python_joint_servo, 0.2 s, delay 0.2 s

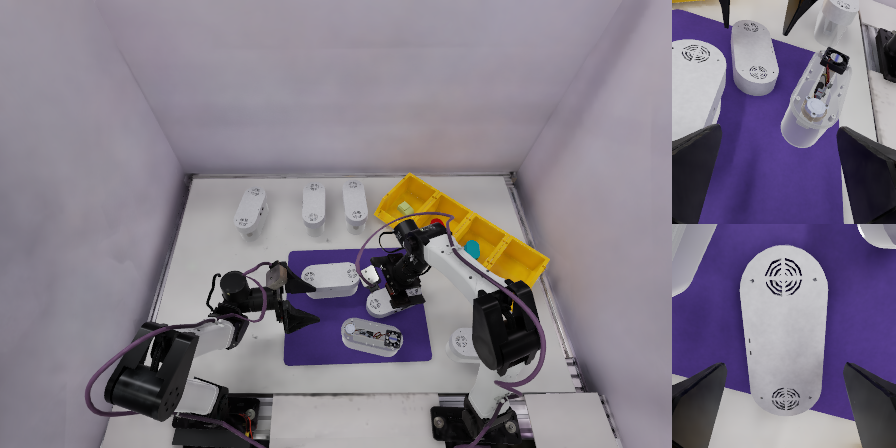R joints 23 108 82 -63 -25 -89, 304 -129 78, -17 39 -91, 92 38 0, 86. L joints -14 84 19 57 66 -8, 240 86 137, 18 -98 -6, -95 -18 26, 86. Camera -83 6 989, 55 3 -84, 4 -100 -1
right.servo_j([0.404, 1.889, 1.429, -1.104, -0.438, -1.551])
right.gripper.move(0.086)
left.servo_j([-0.246, 1.469, 0.340, 0.998, 1.149, -0.140])
left.gripper.move(0.086)

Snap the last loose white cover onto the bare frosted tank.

right.servo_j([0.393, 1.909, 1.422, -1.100, -0.450, -1.570])
right.gripper.move(0.087)
left.servo_j([-0.258, 1.469, 0.328, 1.004, 1.168, -0.150])
left.gripper.move(0.087)
